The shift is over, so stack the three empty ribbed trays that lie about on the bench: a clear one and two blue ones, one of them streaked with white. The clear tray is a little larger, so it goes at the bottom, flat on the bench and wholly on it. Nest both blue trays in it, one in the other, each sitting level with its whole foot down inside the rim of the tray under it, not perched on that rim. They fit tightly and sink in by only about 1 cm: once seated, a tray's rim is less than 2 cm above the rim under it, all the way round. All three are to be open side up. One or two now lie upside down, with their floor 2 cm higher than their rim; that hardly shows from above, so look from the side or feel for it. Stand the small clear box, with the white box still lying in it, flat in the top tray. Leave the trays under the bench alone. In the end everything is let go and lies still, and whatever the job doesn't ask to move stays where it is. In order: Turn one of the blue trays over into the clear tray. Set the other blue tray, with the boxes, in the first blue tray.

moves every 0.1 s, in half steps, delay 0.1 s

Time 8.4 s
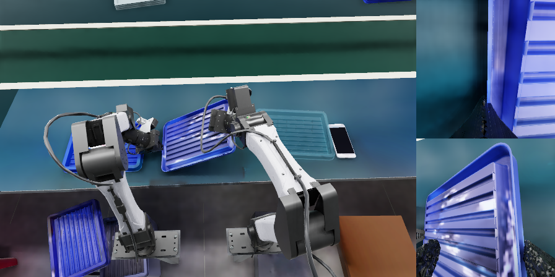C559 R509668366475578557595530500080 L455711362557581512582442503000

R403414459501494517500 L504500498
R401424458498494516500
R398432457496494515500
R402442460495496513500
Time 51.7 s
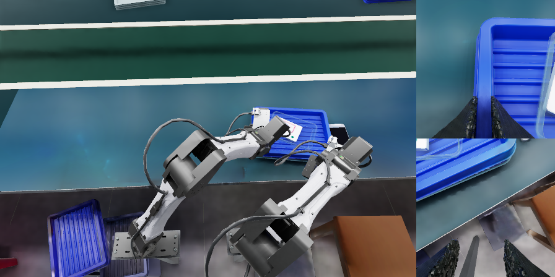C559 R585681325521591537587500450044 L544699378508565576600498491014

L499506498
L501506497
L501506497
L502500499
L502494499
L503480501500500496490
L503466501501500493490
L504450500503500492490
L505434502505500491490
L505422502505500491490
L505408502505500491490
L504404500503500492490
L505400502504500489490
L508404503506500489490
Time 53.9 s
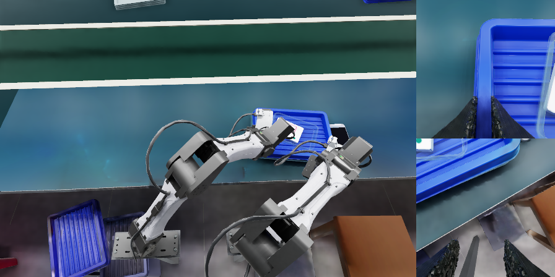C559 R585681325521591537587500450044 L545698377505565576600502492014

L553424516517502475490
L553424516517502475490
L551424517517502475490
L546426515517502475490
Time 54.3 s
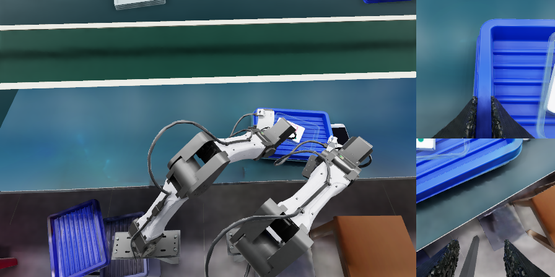C559 R585681325521591537587500450044 L547698377505564577600502492014

L534430518516500476490
L522440521515498478490
L511448521512496482490
L506456515509496485490
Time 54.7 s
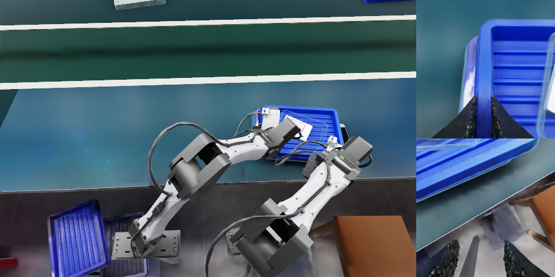C559 R585681325521591537587500450044 L552694377510561579599497490014

L502464510506496489490
L500470504503498492490
L497474503502498495490
L497476503
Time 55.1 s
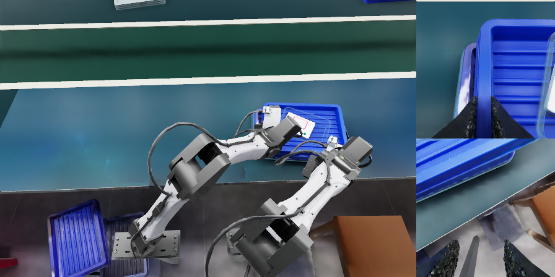C559 R585681325521591537587500450044 L553692378512559580599494490014

L497482503
L496494502
L494504501
L494510501
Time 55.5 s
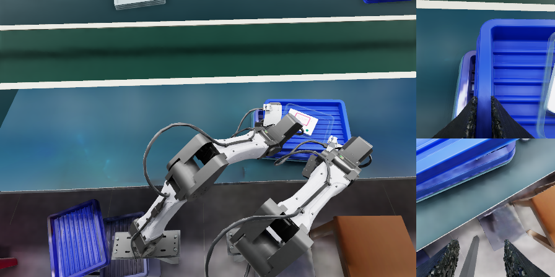C559 R585681325521591537587500450044 L553688378513557581599492490014

L494510501
L496510500
L495510498
L497510497
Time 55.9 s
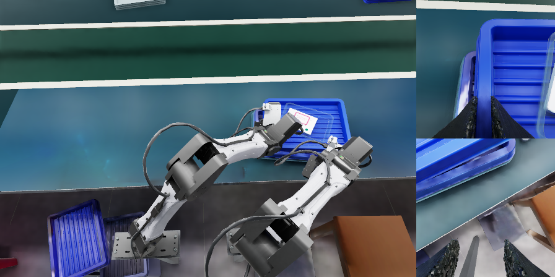C559 R585681325521591537587500450044 L553688379513557581599491490014

L497510497
L497508497
L497508497
L492514497
L487518499
L478528501500500504490
L470538500501502506490
L475534502
L486522504
L502506505505504498490
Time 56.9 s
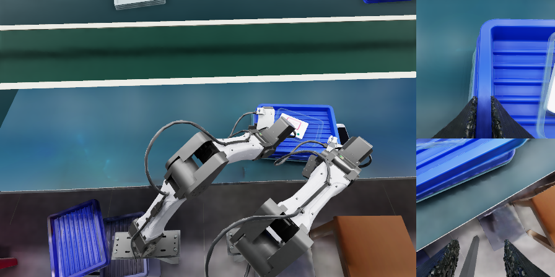C559 R585681325521591537587500450044 L547695378509560580600496492014

L510504502507504495490
L509508500505504498490
L508514499504504498490
L505518498
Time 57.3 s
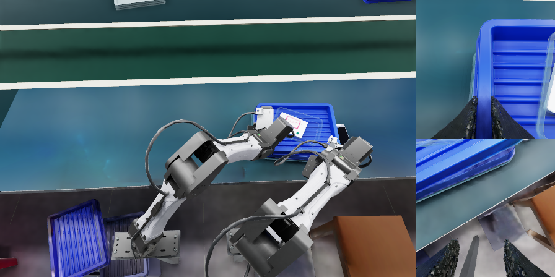C559 R585681325521591537587500450044 L548695379510558581600494492014

L503522497
L503522497
L503524497
L503522497
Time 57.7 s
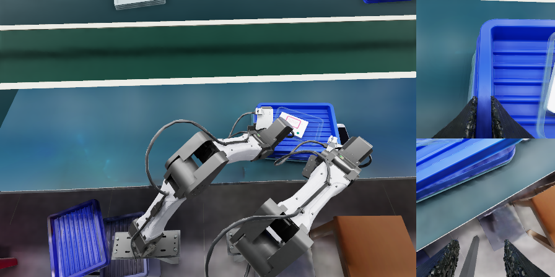C559 R585681325521591537587500450044 L548695379510558581599493492014

L503522497
L503522497
L503522497
L503520497
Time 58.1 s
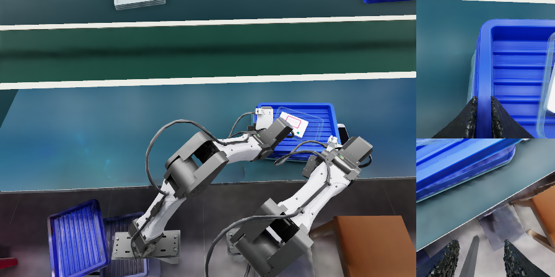C559 R585681325521591537587500450044 L548696379511557581599493492014

L503518497
L503516497
L503516497
L503516497
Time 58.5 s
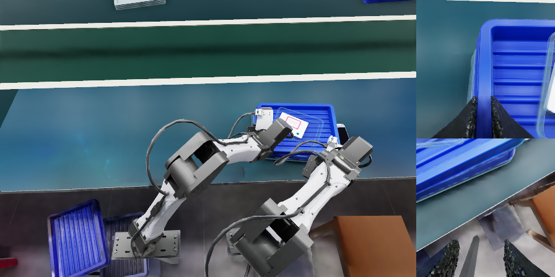C559 R585681325521591537587500450044 L548696379511557582599493491014

L501514497
L501514497
L499512498
L501508497
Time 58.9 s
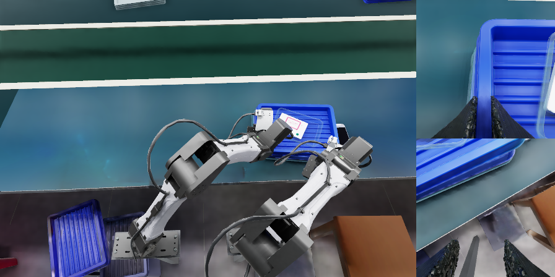C559 R585681325521591537587500450044 L548697379511557582599494491014

L499506498
L499504498
L499504498
L499504498
L499506498
L499504498
L499504498
L499504498
L500504500
L499504498
L499506498
L499506498
L501508497500502500490
L501512497
L501512497
L501512497
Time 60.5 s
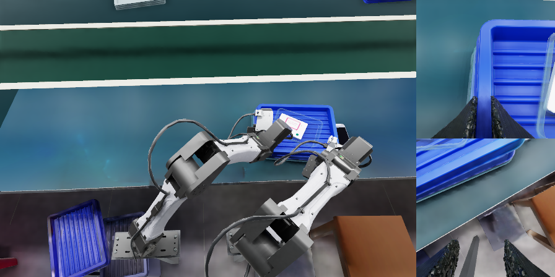C559 R585681325521591537587500450044 L548697379511557582599494491014

L501512497
L499512498
L501512497
L501512497
L501510497
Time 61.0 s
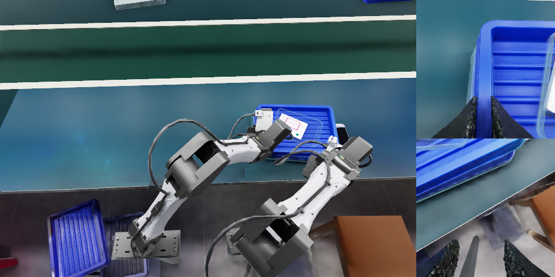C559 R585681325521591537587500450044 L548697379511556582599494491014

L499510498
L499508498
L499508498
L499506498
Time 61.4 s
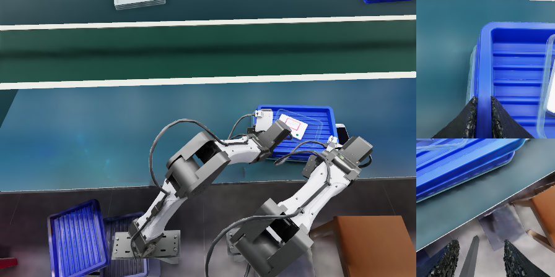C559 R585681325521591537587500450044 L548698379512556582599493490014

L499506498
L498504496
L498504496
L498504496
L498504496
L499504498
L498504496
L498504496
L499504498
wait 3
L499504498503500501490
L498504496504500500490
L498506496508500499490
L498508496511500500490
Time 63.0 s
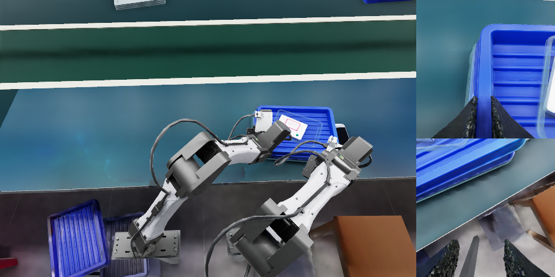C559 R585681325521591537587500450044 L548699379512555582599492490014

L498506496511500500490
L498504496510500502490
L498502496509498505490
L498502495507498506490
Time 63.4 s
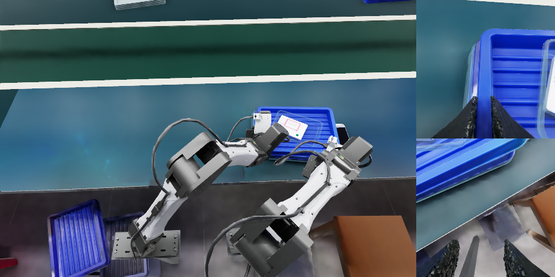C559 R585681325521591537587500450044 L548700380515552584599490489014

L498502495505498507490
L498502495505498507490
L498502496502498505490
L498504496
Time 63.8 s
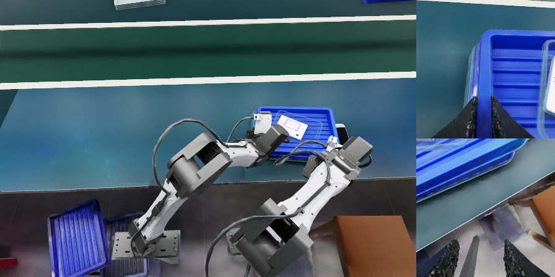C559 R585681325521591537587500450044 L548699379513551585599491490014

L498504496
L498504496
L499504498
L499504498
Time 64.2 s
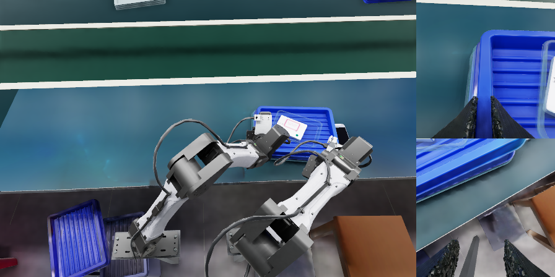C559 R585681325521591537587500450044 L548699379512550586599492490014

L499504498
L499504498
L499504498
hold
L499504498503502501490
L499506498506500499490
L499506498513500499490
L499508498519500498490
L499510498516500497490
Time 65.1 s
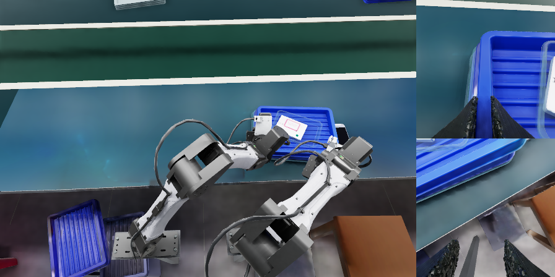C559 R585681325521591537587500450044 L548699379513547588599492490014

L501516497513500499490
L499520498
L500524500
L500526500
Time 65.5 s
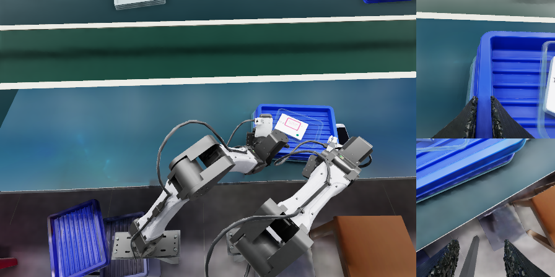C559 R585681325521591537587500450044 L548697379512540591599493490014

L500528500
L500528500
L500528500
L500528500
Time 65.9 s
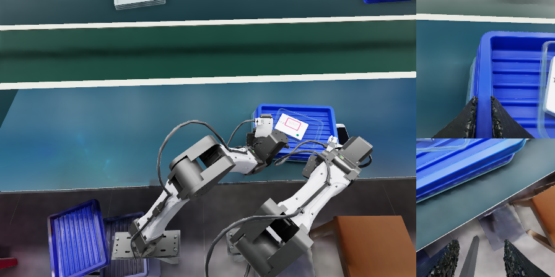C559 R585681325521591537587500450044 L548697379512539591599493490014

L500528500
L500528500
L500528500
L500528500
L500528500
L500528500
L499528498
L498530496495502498490
L496530491493502499490
L492532486491502500490
L488532483489502500490
L485532480486502502490
L480528480485502505490
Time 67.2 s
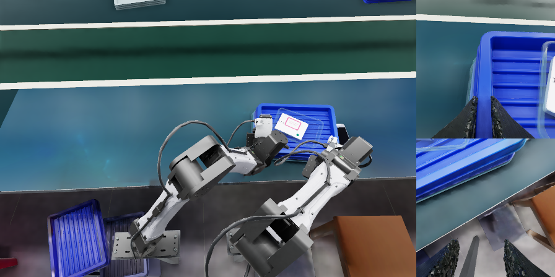C559 R585681325521591537587500450044 L548697379513538592599491490014

L476526480484502507490
L473524479483502512490
L470522482485502515490
L467522484486502517490
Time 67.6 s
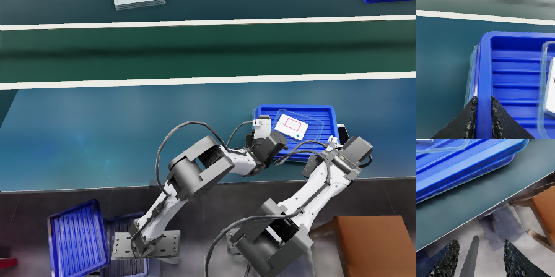C559 R585681325521591537587500450044 L548697378513539591599489490014

L465522485485502520490
L467522484485502520490
L468520486487502519490
L468520488487500519490
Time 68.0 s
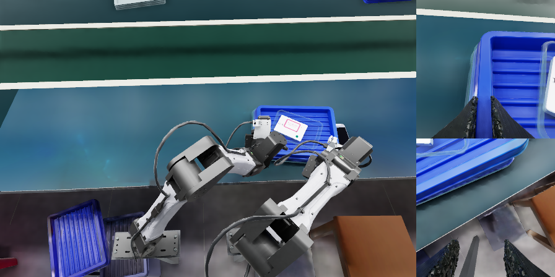C559 R585681325521591537587500450044 L547697377513540591599490490014

L470520487487500519490
L471520489488500518490
L471518489488500516490
L471520489488500516490
